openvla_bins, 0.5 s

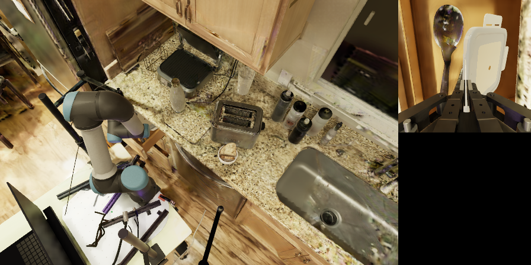R -405 -58 1706, 19 18 97, 63 -77 2, 3. Camera 1435, 0 -46 -89

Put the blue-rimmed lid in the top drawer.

132 132 147 129 132 127 0
